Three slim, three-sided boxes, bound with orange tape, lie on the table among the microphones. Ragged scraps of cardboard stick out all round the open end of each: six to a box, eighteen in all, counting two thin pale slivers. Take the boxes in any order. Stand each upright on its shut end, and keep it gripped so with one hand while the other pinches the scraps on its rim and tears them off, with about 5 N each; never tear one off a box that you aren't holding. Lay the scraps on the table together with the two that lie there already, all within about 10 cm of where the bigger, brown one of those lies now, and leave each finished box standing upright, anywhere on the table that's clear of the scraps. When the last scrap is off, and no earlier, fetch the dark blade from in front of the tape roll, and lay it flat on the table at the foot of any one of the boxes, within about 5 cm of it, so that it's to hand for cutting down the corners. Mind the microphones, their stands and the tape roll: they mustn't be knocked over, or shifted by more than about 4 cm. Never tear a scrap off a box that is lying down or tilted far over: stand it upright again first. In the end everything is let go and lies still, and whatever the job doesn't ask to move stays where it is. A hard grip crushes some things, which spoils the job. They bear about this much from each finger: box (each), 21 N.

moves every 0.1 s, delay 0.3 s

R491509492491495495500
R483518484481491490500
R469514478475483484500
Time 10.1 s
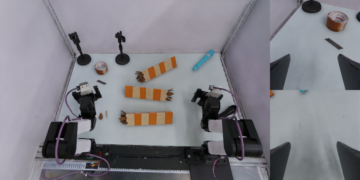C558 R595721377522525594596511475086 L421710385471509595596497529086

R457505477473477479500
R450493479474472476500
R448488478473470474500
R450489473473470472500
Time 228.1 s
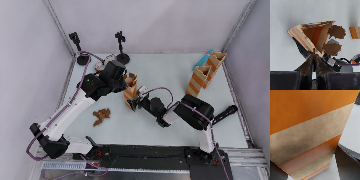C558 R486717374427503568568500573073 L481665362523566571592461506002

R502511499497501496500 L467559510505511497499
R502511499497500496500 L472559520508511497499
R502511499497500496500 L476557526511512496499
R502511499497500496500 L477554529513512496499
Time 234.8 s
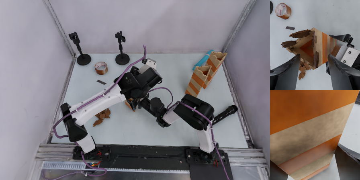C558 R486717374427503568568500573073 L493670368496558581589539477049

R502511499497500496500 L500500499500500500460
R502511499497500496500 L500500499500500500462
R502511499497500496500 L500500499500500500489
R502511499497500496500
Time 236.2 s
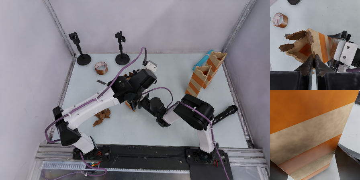C558 R486716375427503568568500573073 L494670367517558580579540454002

R504512499496502498500 L519462494502525498499
R505512499496502498500 L514461476503516494499
R505512500495502498500 L509462459504511488499
R504512499496501498500 L489497445499511489499
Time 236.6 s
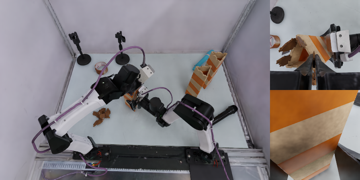C558 R486716374426503567567498574073 L494670365539563567560538430002

R504512498497501497500 L472523442496510491499
R503511498497501497500 L457545462494506494499
R503511498497501497500 L456552478494504495499
R503512498497501497500 L458557495495500497499
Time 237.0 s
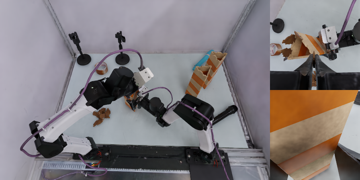C558 R486716375427503568568500573073 L492662355550557565554538425002

R503512498497501497500 L460559502496500499499
R503511498498500497500 L463556506498500500499
R503511498498500496500 L463554510500500500499
R503511498498500496500 L464552513502499500499
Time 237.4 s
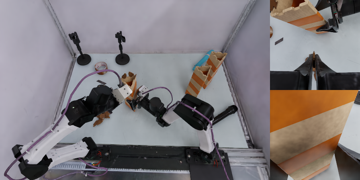C558 R486716375427503568568500573073 L471680348546561565558534426002

R503511497498500496500 L464551516504499501499
R503511497498500496500 L464551518505499501499
R503511498498500496500 L464551520507499501499
R503511498498500496500 L470548517507499500499
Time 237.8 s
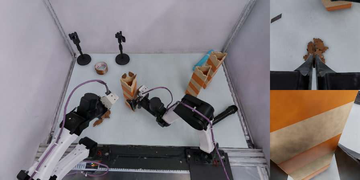C558 R486716375427504568568500573073 L451701349533565568567535434002

R503511497498500496500 L478545515508501499499
R503511498498500496500 L492536510507504498499
R503511497498500496500 L500529507505505497499
R503511497498500496500 L508513508505506496499
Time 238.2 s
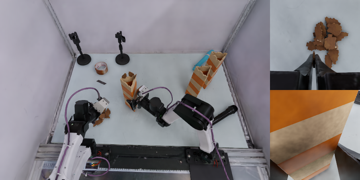C558 R486716375427504568568500573073 L433724351518569570574537444002

R503511498498500496500 L511501510506507496499
R503511498498500496500 L511495510505506496499
R503511497498500496500 L511495508504506495499
R503511498498500496500 L511497506503506495499
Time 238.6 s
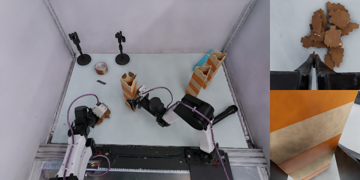C558 R486716375427504568568500573073 L431733351517569571574538445002

R503511497498500496500 L511498505502506495499
R503511498498500496500 L510498504502505496499
R503511498498500496500 L508499502501504497499
R503511497498500496500 L505499501501502498499
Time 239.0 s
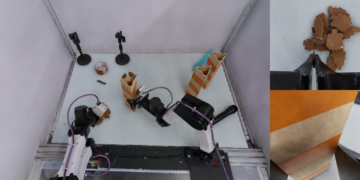C558 R486716375427504568568500573073 L432732352519566572574539445002

R503511497498500496500 L503500500
R503511497498500496500
R503511498498500496500
R503511497498500496500
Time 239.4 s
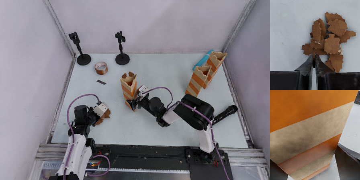C558 R486716375427504568568500573073 L434732353523565573573538443002

R503511497498500496500
R503511498498500497500 L499500499500500500525
R503511498498500496500 L499500499500500500525
R503511498498500496500 L499500499500500500521
R503511497498500496500
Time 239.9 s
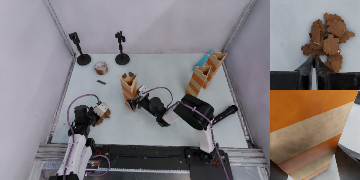C558 R486716375427504568568500573073 L434732353523565573573538443003

R503511497498500496500
R503511498498500496500
R503511497498500496500
R503511498498500496500 L500489494495496499518
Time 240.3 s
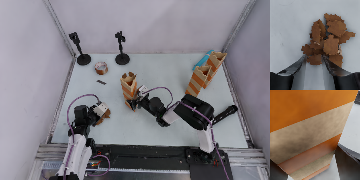C558 R486716375427504568568500573073 L434731353524564573573538443026

R503511498498500496500 L500477489490493499518
R503511498498500496500 L510450491490488498513
R503511498498500496500 L518427497492485498500
R503511497498500496500 L531420498493483498500
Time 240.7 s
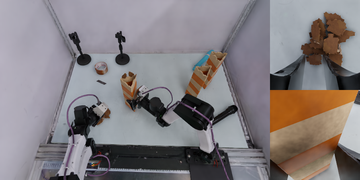C558 R486716375427504568568500573073 L433731351523567571574535443043

R503511497498500496500 L533426496492479498500
R503511498498500496500 L536433495492476499500
R503511498498500496500 L536435496495475501500
R503511497498500496500 L538434499500472503500
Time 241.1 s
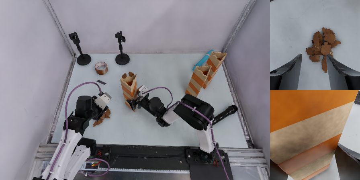C558 R486716375427504568568500573073 L444708353524567570575533443044

R503511497498500496500 L540433502504471505500
R503511498498500496500 L543435505509472506500
R503511498498500496500 L544436508513473506500
R503511497498500496500 L545444511517476505500
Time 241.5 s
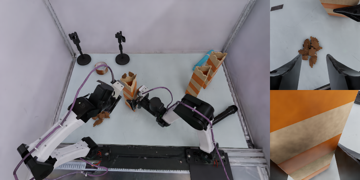C558 R486716375427504568568500573073 L463687352518572567580528448044

R503511497498500496500 L546445514520480503500
R503511497498500496500 L542464529517487501500
R503511497498500497500 L538480544513493500500
R503511498498500496500 L519501549508496502500
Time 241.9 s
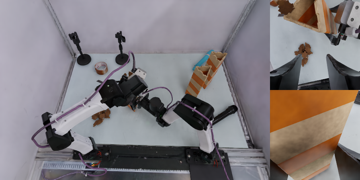C558 R486716375427504568568500573073 L488669354504567574587535465044

R503511498498500496500 L507508552507497502500
R503511498498500497500 L501508545506498501500
R503511498498500496500 L500509537505499501500
R503511497498500496500 L499502527505499500500
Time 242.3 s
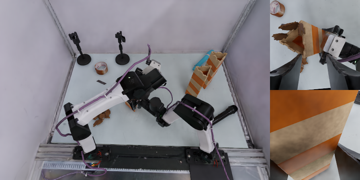C558 R486716375427504568568500573073 L497668364499563578588538471044

R503511497498500496500 L497497520505497500500
R503511498498500496500 L498495512505497500500
R503511497498500496500 L499495508504497500500
R503511497498500496500 L500495505504498501500
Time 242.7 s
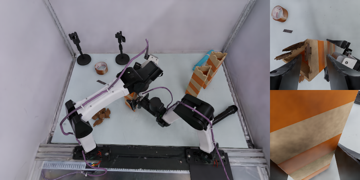C558 R486716375427504568568500573073 L496671375497561579588539473044

R503511497498500496500 L500496505504498501500
R503511497498500496500 L500496505504498501500
R503511497498500496500 L500496505504498501500
R503511498498500496500 L499497504503498501500
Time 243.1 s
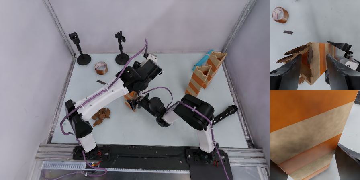C558 R486716375427504568568500573073 L496671375497561579588538474044

R503511497498500496500 L499497503503498501500
R503511498498500496500 L499497502502498501500
R503511497498500496500 L499498501
R503511498498500496500
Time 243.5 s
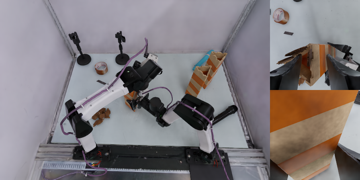C558 R486716375427504568568500573073 L496671376497560580589538475044

R503511497498500496500 L500497500
R503511497498500496500 L500497499
R503511498498500496500 L500497499
R503511498498500496500 L501498499
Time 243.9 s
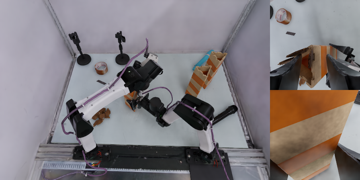C558 R486716375427504568568500573073 L495671377495558581588540476044

R503511497498500496500 L500498499
R503511497498500497500 L500498499
R503511497498500496500
R503511497498500496500
R503511498498500496500
R503511498498500496500
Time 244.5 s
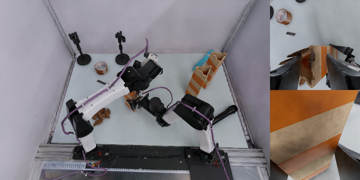C558 R486716375427504568568500573073 L495670377495558581589540477044

R503511497498500496500
R503511497498500496500 L499501499500500500460
R503511498498500496500 L500501499500500500460
R503511498498500496500 L500501499500500500469
R503511497498500497500
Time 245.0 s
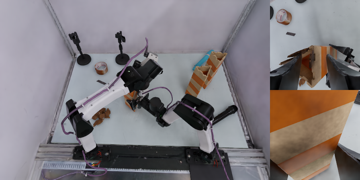C558 R486716375427504568568500573073 L496670377495558581589540477037

R503511497498500497500
R503511497498500497500
R503511497498500497500 L507499500500514500499
R503511497498500497500 L515497500500528500499
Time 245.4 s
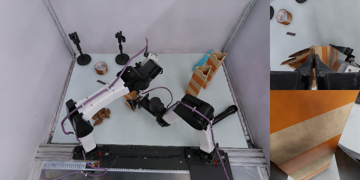C558 R486717375427504568569500573073 L495670377495558582589540477002

R503511497498500497500 L515495496500543500499
R503511497498500496500 L515493492499554500499
R503511497498500497500 L512490490499553500499
R503511498498500497500 L508488489499550502499
R504511498497501497500 L513475492501536501499
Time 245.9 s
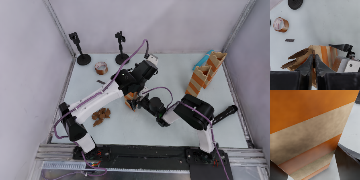C558 R486717375427504568568500573073 L496670376517559579580539455002

R504511499496502498500 L517462495503525499499
R504511499496502498500 L506455506507521497499
R504511499496502498500 L493453519510521494499
R503511498497501497500 L467476530509520497499
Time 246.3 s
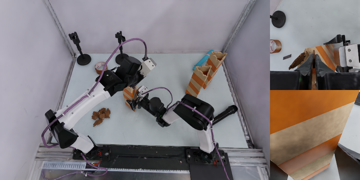C558 R486717375426504567567498574073 L496669374540563567561537430002

R503511498497501497500 L449486536510519498499
R503511498498500497500 L441495530511519497499
R503511498498500497500 L441504523512519496499
R503511498498500497500 L446522510510518496499
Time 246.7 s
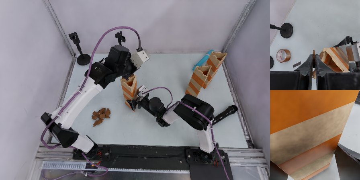C558 R486717375427504568568500573073 L489659381549557565554539425002

R503511498498500497500 L451534502509516496499
R503511498498500497500 L461547490507513498499
R503511498498500497500 L468551482507510499499
R503511498498500497500 L480555474506508502499
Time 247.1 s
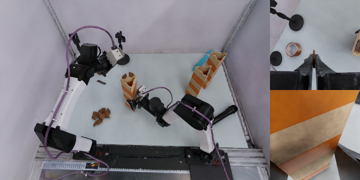C558 R486717375427504568568500573073 L464666389553555565552539424002

R503511498498500497500 L485556470505506504499
R503511498498500497500 L489557470505505506499
R503511497498500497500 L490560470504505506499
R503510498498500497500 L487562473504503506499
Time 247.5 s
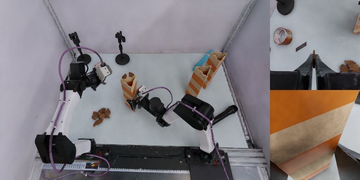C558 R486717375427504568568500573073 L449690379552559561551536422002

R503511498498500497500 L485563475504502505499
R503511498498500497500 L487558482504502504499
R503511497498500497500 L489553487505502503499
R503511498498500497500 L495542493504503501499
